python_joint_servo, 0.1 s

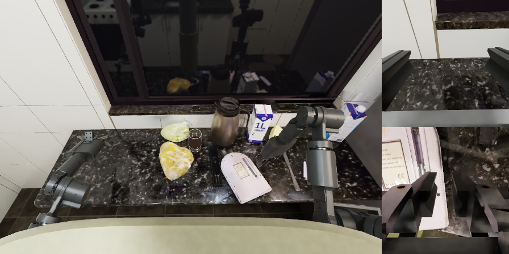R joints -67 90 96 -94 0 110 -22, 533 -314 88, 13 4 -99, 28 -96 -1, 17. L joints -80 -94 105 -109 30 37 -26, 651 403 161, 91 3 -40, 3 -100 0, 78. Torso joints 244. Base. Camera 118 -2 795, 67 0 -75, 0 -100 0
right.servo_j([-1.172, 1.576, 1.684, -1.645, 0.008, 1.918, -0.388])
right.gripper.move(0.017)
left.servo_j([-1.394, -1.634, 1.838, -1.896, 0.525, 0.641, -0.453])
left.gripper.move(0.078)
torso.move(0.244)
base.move(0.000, 0.000, 0.000)

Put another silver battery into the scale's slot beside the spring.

right.servo_j([-1.150, 1.570, 1.702, -1.606, 0.002, 1.902, -0.379])
right.gripper.move(0.019)
